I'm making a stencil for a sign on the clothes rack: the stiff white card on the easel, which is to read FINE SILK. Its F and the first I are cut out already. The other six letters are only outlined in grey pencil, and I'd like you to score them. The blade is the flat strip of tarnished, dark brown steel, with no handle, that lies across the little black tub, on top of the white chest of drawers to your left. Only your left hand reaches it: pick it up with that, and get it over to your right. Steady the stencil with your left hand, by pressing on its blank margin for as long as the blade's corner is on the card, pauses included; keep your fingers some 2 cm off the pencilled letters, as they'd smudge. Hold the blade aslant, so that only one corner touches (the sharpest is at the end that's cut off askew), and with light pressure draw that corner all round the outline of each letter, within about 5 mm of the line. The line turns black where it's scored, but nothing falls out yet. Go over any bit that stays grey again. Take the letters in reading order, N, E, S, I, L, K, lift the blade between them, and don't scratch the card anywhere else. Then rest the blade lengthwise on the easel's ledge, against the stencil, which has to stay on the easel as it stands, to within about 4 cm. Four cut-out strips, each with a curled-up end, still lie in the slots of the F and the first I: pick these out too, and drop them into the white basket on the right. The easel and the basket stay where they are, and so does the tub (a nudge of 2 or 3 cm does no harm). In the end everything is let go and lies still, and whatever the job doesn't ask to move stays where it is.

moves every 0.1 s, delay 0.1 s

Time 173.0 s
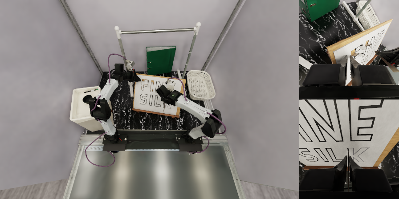C558 R529690378508570571598509481002 L475677415577543548564451441004

R494501513499503499498 L493502498500497503500
R497504510499503499498 L494502498500497503500
R499503509499503499498 L493502498500497503500
R501503508499503498498 L493502498500497503500
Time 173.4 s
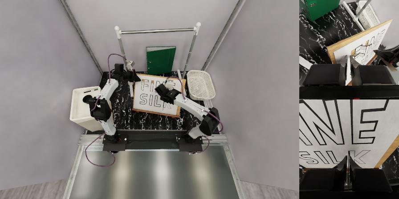C558 R528692380510570570598507479002 L475677415577543548564451441004

R502503509500504498498 L493502498500497503500
R507507502498504497498 L494502498500497503500
R513511497497504496498 L493502498500497503500
R518511496497504496498 L493502499500497503500
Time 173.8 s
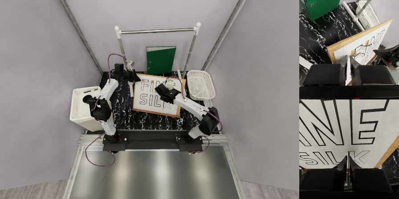C558 R529692381510571570597507479002 L475677415577543548564451441004

R522511495497505496498 L494502498500497503500
R526510494497506496498 L494502499500497503500
R526510495497506495498 L494502499500497503500
R515512492496503495498 L494502499500497503500
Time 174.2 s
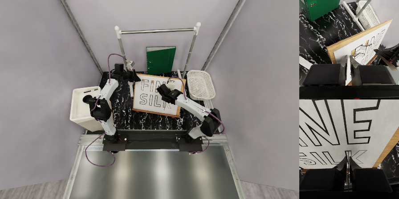C558 R532692380511571570597508477002 L475677415577543548564451441004

R504515490495500495498 L493502499500497503500
R500518488494498495498 L494502499500497503500
R501520486494498494498 L494502499500497503500
R501522484494498494498 L494502499500497503500
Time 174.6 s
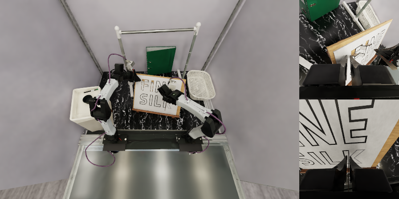C558 R533693379511571569597508477002 L475677415577543548564451441004

R502522484493498493498 L494502499500497503500
R502521485494498494498 L493502499500497503500
R503520486494498494498 L493502499500497503500
R503521485494498493498 L494502499500497503500
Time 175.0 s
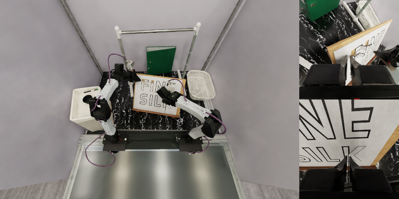C558 R532696376511573568598505480002 L475677415577543548564451441004

R503520485494498493498 L494502499500497503500
R503518487494498494498 L493502499500497503500
R504516488495499494498 L493502499500497503500
R503509491497500496498 L494502499500497503500
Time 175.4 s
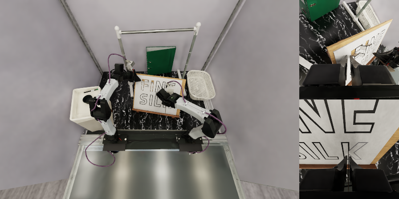C558 R532699373511574566598502482002 L475677415577543548564451441004

R502504493498500498498 L494502499500497503500
R503499490499499499498 L493502499500497503500
R502495487501498500498 L494502499500497503500
R501506482498496497498 L494502499500497503500
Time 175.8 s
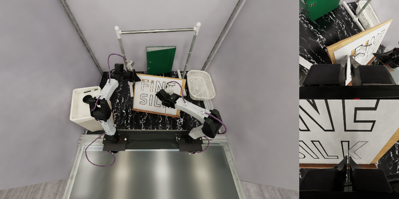C558 R532699372510574566599502483002 L475677415577543548564451441004

R498520479495495493498 L494502498500497503500
R498516491495498494498 L493502499500497503500
R499506504497502496498 L493502499500497503500
R501500511499504497498 L493502499500497503500
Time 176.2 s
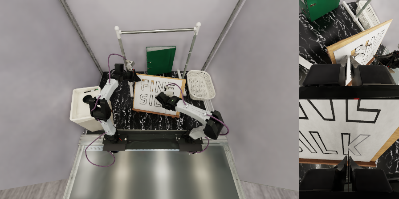C558 R531701368508575565599500487002 L475677415577543548564451441004

R502498513501505497498 L494502499500497503500
R502500512501504498498 L494502499500497503500
R502502511502504497498 L494502499500497503500
R503511500498501495498 L494502499500497503500
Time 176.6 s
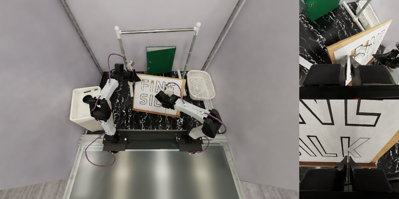C558 R531702370511576565599499485002 L475677415577543548564452441004

R503522489494499493498 L494502499500497503500
R503525486493498492498 L494502499500497503500
R504527484493497491498 L493502499500497503500
R504527484493497491498 L494502499500497503500
R504526485493498491498 L494502499500497503500
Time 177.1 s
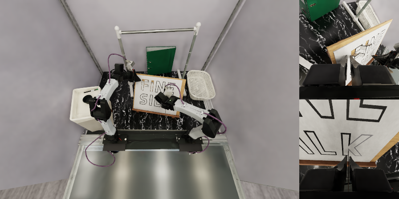C558 R531704368511577563599497488002 L475677415577543548564452441004

R504525486493498491498 L493502499500497503500
R504524486493498491498 L493502499500497503500
R505524485493498491498 L494502499500497503500
R506525485493498491498 L494503499500497503500
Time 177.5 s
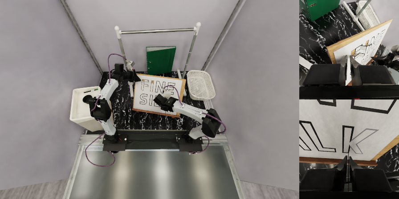C558 R530707365511578562599493491002 L475677415577543548564452441004

R507523486494498491498 L494502499500497503500
R507521488494499492498 L494503499500497503500
R505510492497500495498 L494502499500497503500
R503500495499500499498 L494502499500497503500
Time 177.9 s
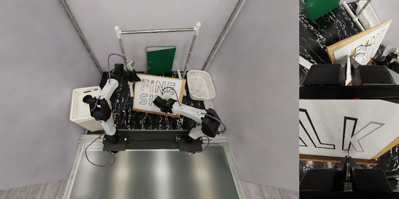C558 R529709363511579561599491494002 L475677415577543548564452441004

R503496492501499500498 L493502499500497503500
R502493488502498501498 L494502499500497503500
R502485493504498505498 L493503499500497503500
R501480500506500507498 L494503499500497503500
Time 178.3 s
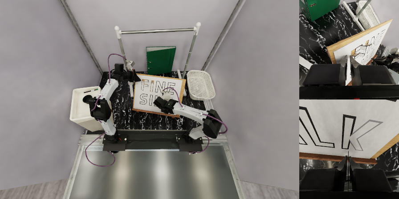C558 R530708361509578562600493495002 L475677415577543548564452441004

R502485503505501505498 L493502499500497503500
R501493503502501502498 L493503499500497503500
L494503499500497503500
R501503500 L494502499500497503500
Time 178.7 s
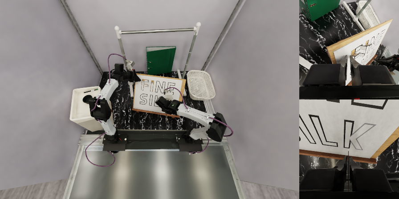C558 R529703361503575566600500495002 L475677415577543548564452441004

R501503500 L494502499500497503500
R501503500 L494503499500497503500
R501503500 L494503499500497503500
R501503500 L494502499500497503500
L494503499500497503500
L494503499500497503500
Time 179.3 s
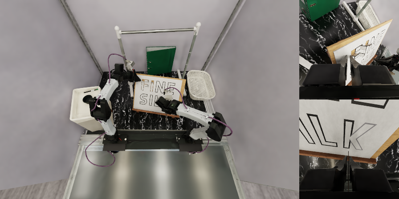C558 R529704362504575565600499495002 L475677415577543548564452441004

L493502499500497503500
L493502499500497503500
R507484508504505503498 L494503499500497503500
R514470517507510507498 L494503499500497503500
R519458526510515509498 L494502499500497503500
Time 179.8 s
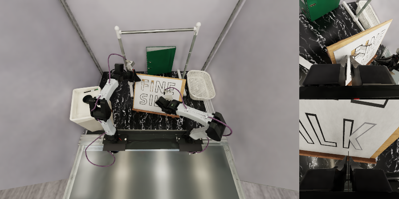C558 R530703362505576565600498494002 L475677415577543548564452441004

R520449531513518511498 L494502499500497503500
R519453534512519508498 L493503499500497503500
R520462536510520505498 L494503499500497503500
R515476526506515503498 L494503499500497503500
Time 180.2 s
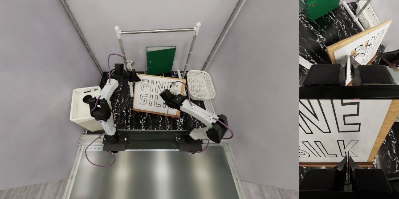C558 R536691371510570571597509478002 L475677415577543548564452441004

R508492512503507501498 L494503499500497503500
R503502500501500501498 L494503499500497503500
R501503496501497502498 L494503499500497503500
R501504496501497502498 L494503499500497503500
